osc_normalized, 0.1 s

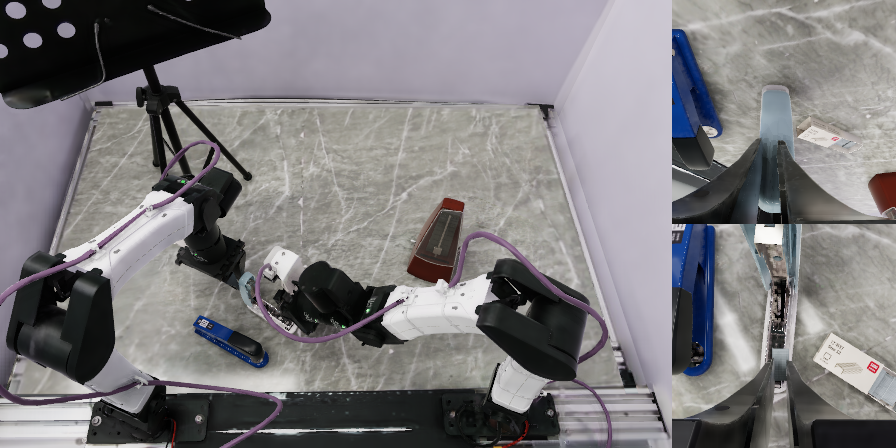R 185 75 60, 38 73 -57, 88 -48 -2, 11. L 230 169 90, 1 0 -100, 89 -46 1, 13. Camera -183 8 952, 53 -3 -85, -2 -100 2

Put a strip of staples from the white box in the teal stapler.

[0.000, 0.000, 0.000, 0.000, 0.000, 0.000, 0.86, 0.000, 0.000, 0.000, 0.000, 0.000, 0.000, 0.73]
